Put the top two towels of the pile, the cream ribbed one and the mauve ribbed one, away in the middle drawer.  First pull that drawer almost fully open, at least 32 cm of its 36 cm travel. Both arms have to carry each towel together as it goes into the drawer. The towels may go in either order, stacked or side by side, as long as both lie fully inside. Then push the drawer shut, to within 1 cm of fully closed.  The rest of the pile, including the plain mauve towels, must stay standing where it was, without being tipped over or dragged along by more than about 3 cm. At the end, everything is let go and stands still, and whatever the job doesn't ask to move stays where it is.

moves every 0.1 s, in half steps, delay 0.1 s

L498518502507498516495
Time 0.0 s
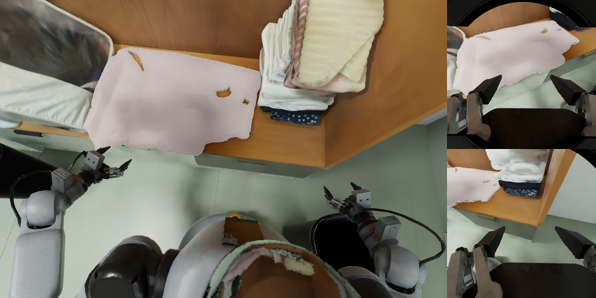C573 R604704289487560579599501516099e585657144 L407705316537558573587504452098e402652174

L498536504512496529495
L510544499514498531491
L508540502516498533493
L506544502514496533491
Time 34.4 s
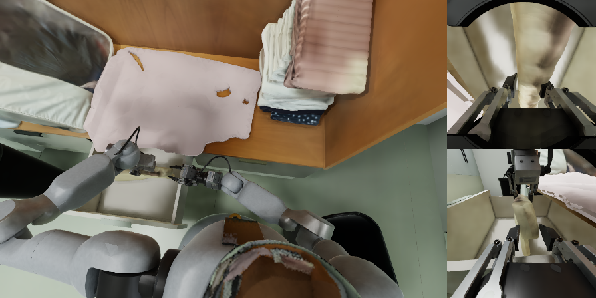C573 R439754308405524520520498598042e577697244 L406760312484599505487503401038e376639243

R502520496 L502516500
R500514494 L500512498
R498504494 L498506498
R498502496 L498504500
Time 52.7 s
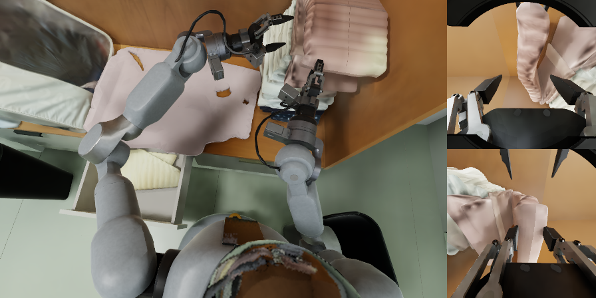C573 R567630361528492596497400492045e579700233 L553627383597494522505600506098e422653301

L559502523500506502500
L562502524500506502500
L543504518e537476524
L529504516498502500500e523472519
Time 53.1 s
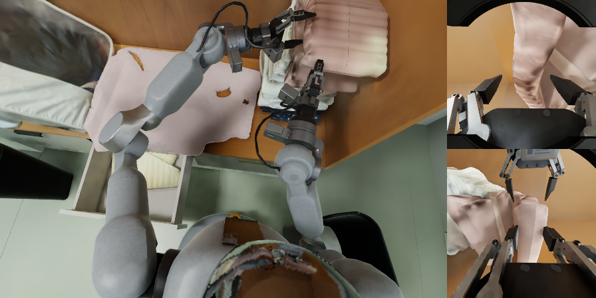C573 R567630361528492596497400492045e579700233 L567627386599494516505600507098e435651308

L529502518498502500500
L531500510
L520500507500502500500
L506502508500502500460
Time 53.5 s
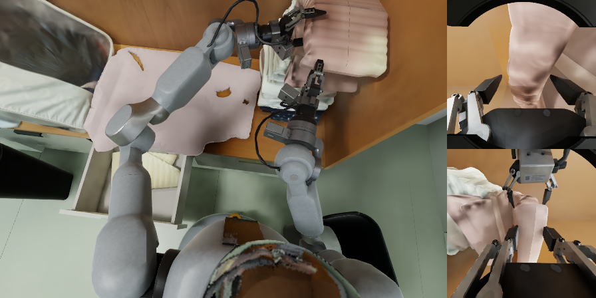C573 R567630361528492596497400492045e579700233 L573627388599495514505600506098e440647311

L502502504500500500460e500486506
L498502504500500500460e494486502
L496500502500500500460
L498498502500500498460
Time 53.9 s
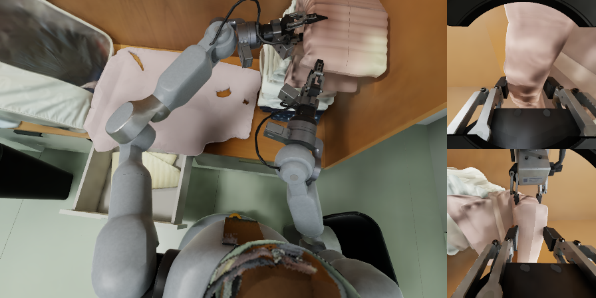C573 R567630361528492596497400492045e579700233 L574628389599495513504600506051e440645311

L498498502500500498460
L498498500500500500466
L500498500500500500465
L500498500500500500465
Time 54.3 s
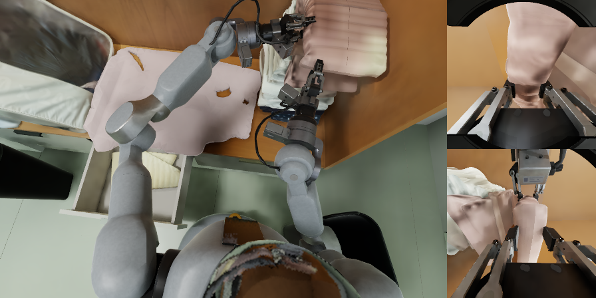C573 R567630361528492596497400492044e579699234 L574628389599495513505600506035e440645311

R492482498 L490480499
R482464497 L482462497
R476446495 L474444496
R474442496e498484562 L474440496
R484462497e508486542 L484460497
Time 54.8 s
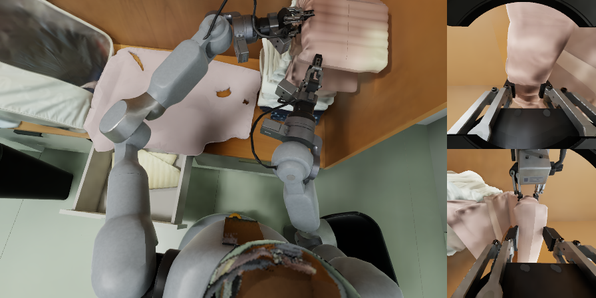C573 R563624361528493596497400493044e576699240 L570621388599495513504600506035e438643312

R494484498 L494482498e490484501
Le494490500
hold
hold
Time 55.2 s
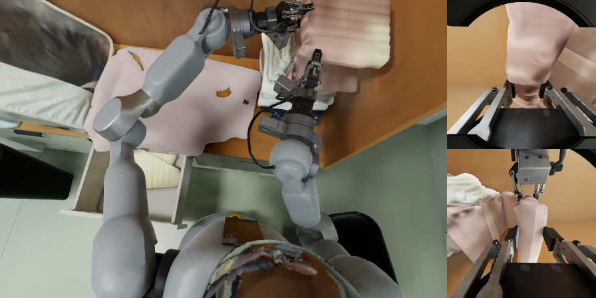C573 R562620361528492596497400492044e577697245 L568618388599495513504600506035e435640311

hold
R480502499500490502490 L470500500500490502490
R458502498500482506490 L440502501500482504490
R448504497500478506490 L426502498500478506490
R468500496500486504490e520498497 L452498497500486504490
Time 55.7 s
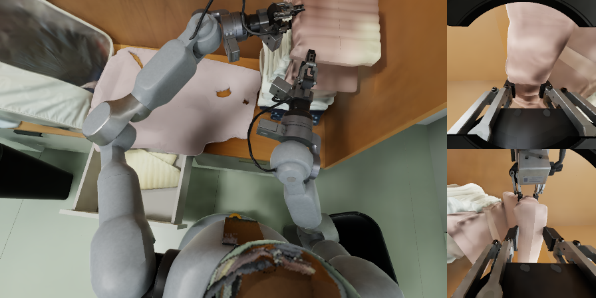C573 R556621361520492598501400492044e578697244 L560618389598497522501600506035e427641308

R468500496500484504490e522498497 L452498495500486504490
R458502498500480504490 L438500498500480504490
R450504497500478506490 L426500496502478506490
R468504498500486504490 L452500495500486504490
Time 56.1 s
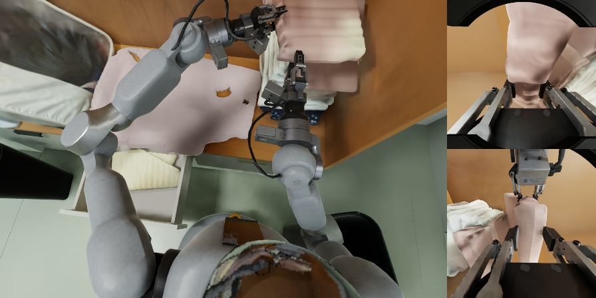C573 R547621360507493599505400492044e581697243 L548619389594500534498600506035e415641302

R468502498500486504490 L450500495500486504490
R460504498500482504490 L438500496500480506490
R452504499500478506490e518498497 L428500494502478506490
R470504500500486504490e520496499 L452498495502486504490e468510470
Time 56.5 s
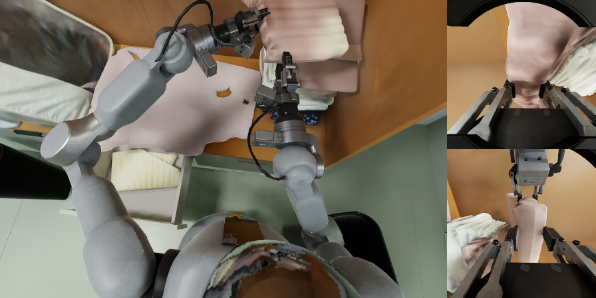C573 R539622360494492600510401493044e581697242 L536619388589503546493600506035e405641295

R468502500500486504490 L450498493502484504490e470510468
R458502500500482504490 L436496494502480506490
R450504499500478506490 L425498490502478508490
R470502500500486504490e520494501 L452496493502486506490
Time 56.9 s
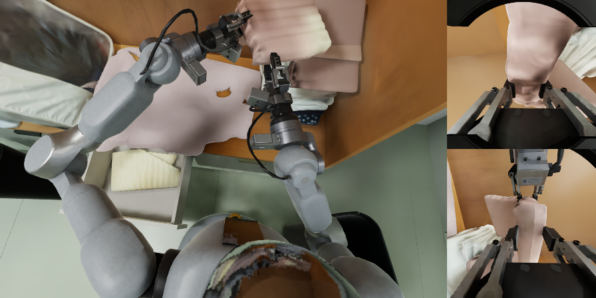C573 R530622359482492598514401494044e584697241 L524620387582506557489599505035e397641287

R470504500500486504490e526492504 L451498491500484504490
R458504500500482504490 L435498490500480506490
R450504499500478506490 L425496486502478508490
R468502502502486504490 L449496491502484506490e478502467
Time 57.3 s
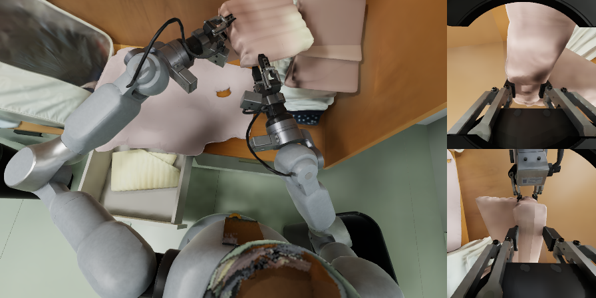C573 R521623359469491595519402497044e587696242 L512620385574509567485599503035e390639280

R468508502498486504490e523492509 L451502491500486506490e480504469
R458514500496482506490e527488514 L439508488498482506490
R450512497496480506490 L429508484498478508490
R468508500498488504490 L451502487498486506490
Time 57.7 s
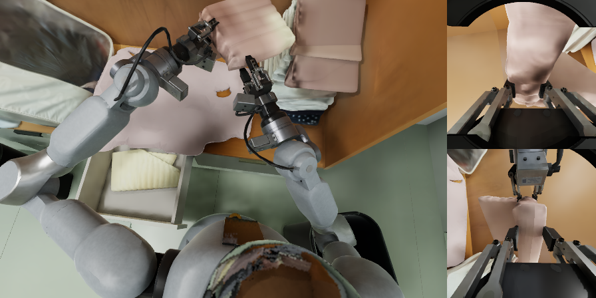C573 R512625358458491590523403501044e590695243 L500622383564513576480598500035e385637272

R466512498496488504490 L453508487496486506490
R458520496492484506490e517490513 L441518485492482508490
R450526495490482509490e519490515 L433522482490480509490
R466516498494488504490 L455510487496488506490
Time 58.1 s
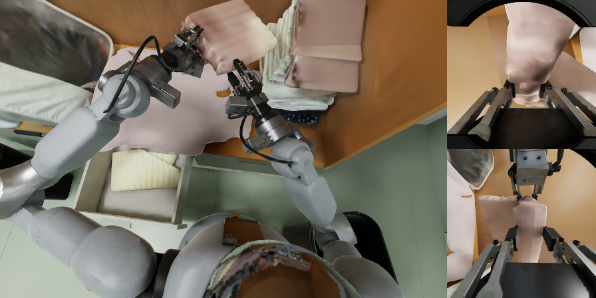C573 R504628357449492586528404507044e590694244 L488625380554520582476597492035e380633264

R466520496492488504490 L455516485494488506490
R457528492488486507490 L445526481488486509490
R452536493484484509490e504496508 L439534480487484511490
R468526496490488507490e517490511 L457522486492488506490e493494476
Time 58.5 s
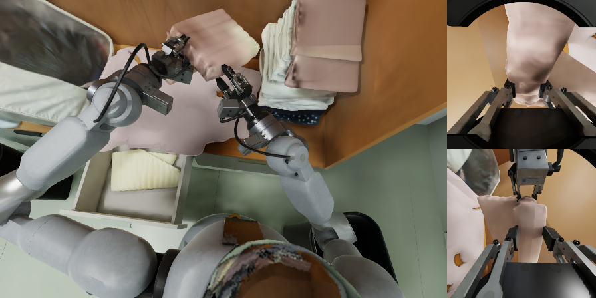C573 R495632355441495580531407517044e590694245 L478631377544528585472594483035e377629257

R468526496490490505490 L459520484492490506490
R459532492486488507490 L449528481488486509490
R453538491484484509490 L441536477485484511490
R468528494488490507490e508494508 L461524484490490507490
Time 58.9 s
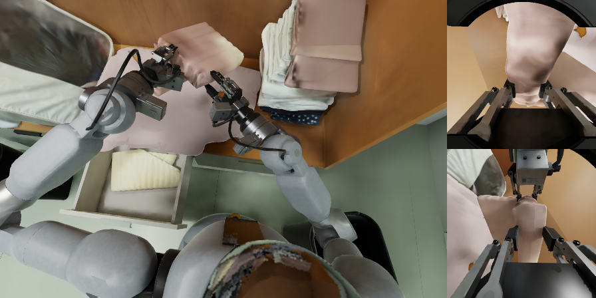C573 R487638353434498575534410528044e590694246 L468637373534538586469591472035e375627251

R468528494488490507490e511492513 L459524484490490507490
R459534492486486507490 L449530481486486509490
R451540491482484509490 L440536475485484511490
R466528494488490507490 L459522484490490507490
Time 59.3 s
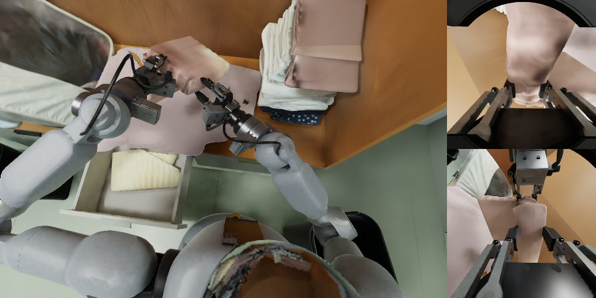C573 R479644351427501569536415539044e590693248 L458644369524548584467586461035e374624247

R466530494488490507490e505494512 L459524482490490507490
R457536490484486507490e507492516 L449530477486486509490
R451542489482484507490 L440536473485484511490
R466530496488490505490 L459522484490490507490
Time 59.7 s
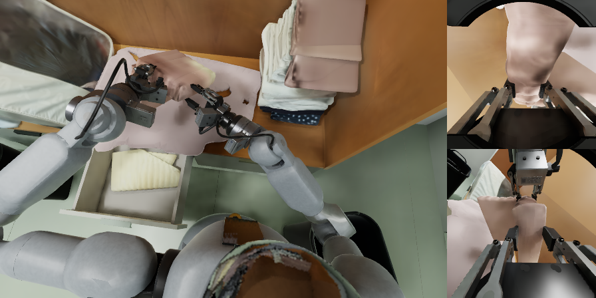C573 R471649348421503561536422551044e589693249 L448650365514557581467580450035e373621243

R467532490488490505490e503496510 L461524480488490507490
R461538482484488507490e507494512 L454532471484488509490
R455542479482486507490 L448534465484486509490
R467530486488490505490 L463522476490490507490
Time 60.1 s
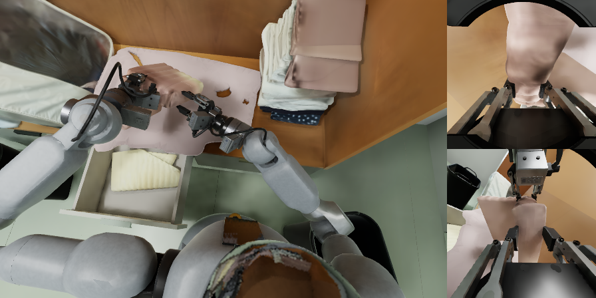C573 R464655345416505554535429561044e588693251 L439656360504565576468573439035e373619240

R471530480486490505490 L466524470488492505490
R466536470482490505490e504496506 L462530460484492505490
R460542464480488505490e506496508 L455536453482490507490
R473530478488492503490 L470522470488492505490
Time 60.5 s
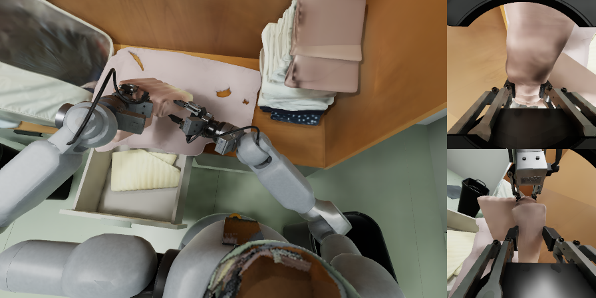C573 R456661340412507547533437571044e586693251 L431663353497573569470565430035e372616235

R476530473488494501490 L474522465488494503490
R472534462484492501490 L469530454486494503490
R467540452480490501490e502500498 L463536444482492505490
R478530467486494501490e510494505 L476524461488494505490e503468480
